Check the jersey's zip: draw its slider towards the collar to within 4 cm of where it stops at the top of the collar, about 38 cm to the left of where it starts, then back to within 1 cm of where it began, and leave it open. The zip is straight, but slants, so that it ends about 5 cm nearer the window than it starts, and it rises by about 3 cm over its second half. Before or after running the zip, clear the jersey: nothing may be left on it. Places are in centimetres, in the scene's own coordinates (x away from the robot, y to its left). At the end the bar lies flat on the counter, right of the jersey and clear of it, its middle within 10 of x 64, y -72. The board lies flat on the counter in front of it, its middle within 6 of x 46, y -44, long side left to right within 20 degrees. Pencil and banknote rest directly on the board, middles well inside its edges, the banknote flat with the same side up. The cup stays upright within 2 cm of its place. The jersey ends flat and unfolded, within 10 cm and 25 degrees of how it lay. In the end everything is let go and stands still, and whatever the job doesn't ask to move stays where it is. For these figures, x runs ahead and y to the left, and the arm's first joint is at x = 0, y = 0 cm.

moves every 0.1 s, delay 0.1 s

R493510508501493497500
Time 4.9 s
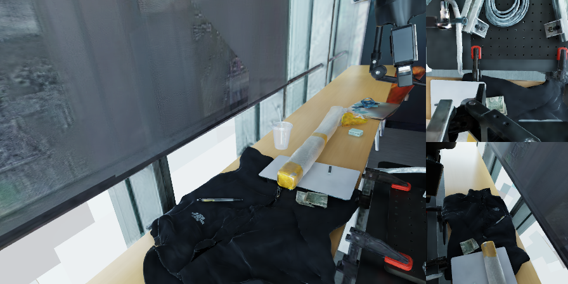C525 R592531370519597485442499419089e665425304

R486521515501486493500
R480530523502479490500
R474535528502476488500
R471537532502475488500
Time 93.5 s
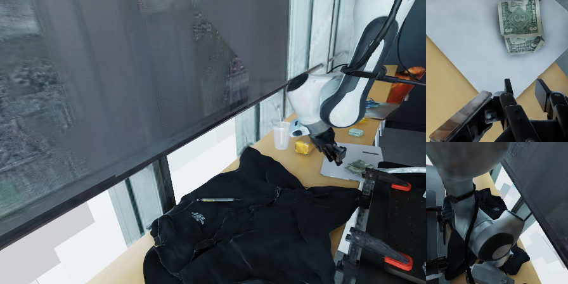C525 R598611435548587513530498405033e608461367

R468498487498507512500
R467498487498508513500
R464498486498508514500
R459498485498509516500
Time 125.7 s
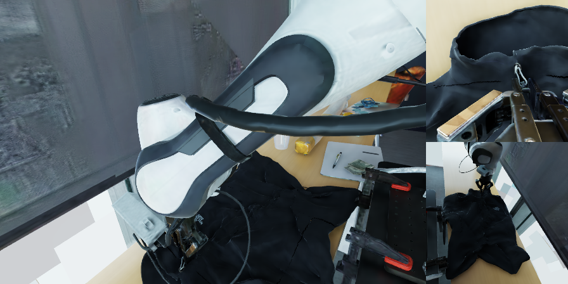C525 R475608345498600498431500573015e572486306

hold
R500500502
R501500502
R501500502
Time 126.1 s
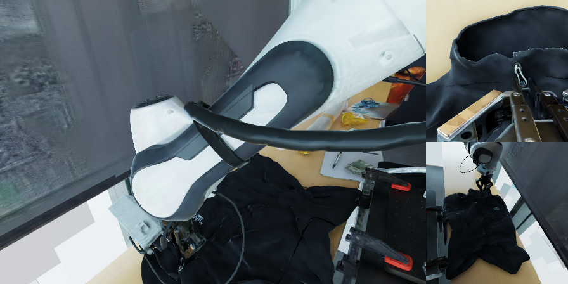C525 R474608345500600499431500573015e572487306

R501499502
R501499502
R501499502
R508501509
R515503515
R525506525
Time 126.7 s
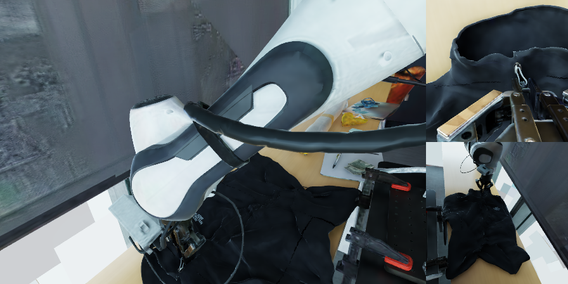C525 R475608346500600500432500573015e572487306

R534508531
R535508531
R537509533
R539509533499499503490
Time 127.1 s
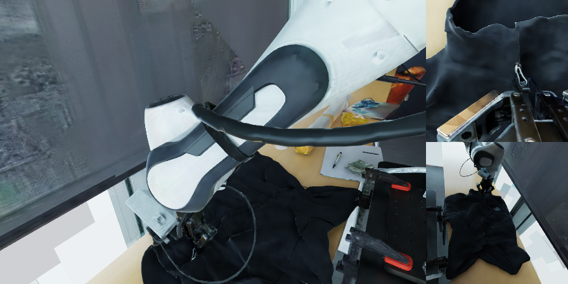C525 R482610354503600501432501573015e572486307

R538509530498499503490
R539508530498499504490
R539507530498499504490
R538506528498499504490
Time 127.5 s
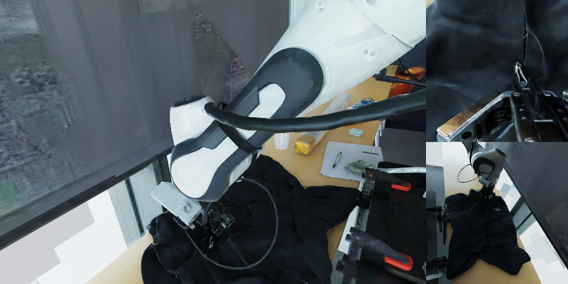C525 R492613364504600502432501574015e573483310

R539505527498498504490e507476520
R539505527498498504490e508476522
R537504525497498504490
R538503526497498504490
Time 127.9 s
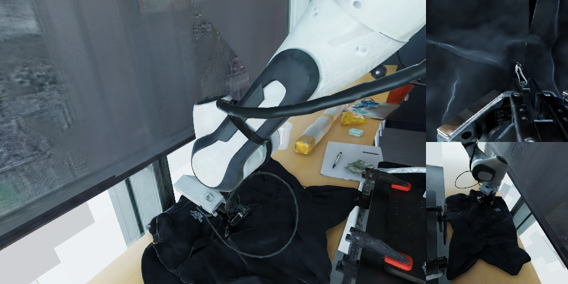C525 R502616374504600502432501574015e574480314

R539502526498498504490
R537501525498499504490
R537500525499499504490
R538500526498499505490
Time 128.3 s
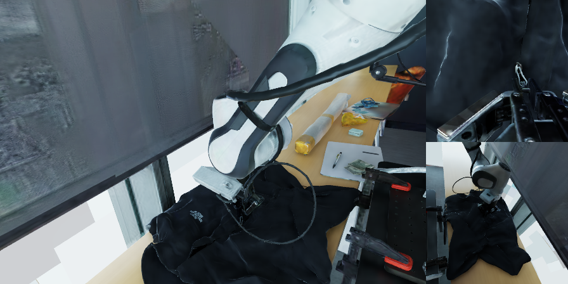C525 R512617384504600501432502573015e575477319

R536500525499499505490
R537500526499499505490
R538500526499499505490
R536501525499499505490
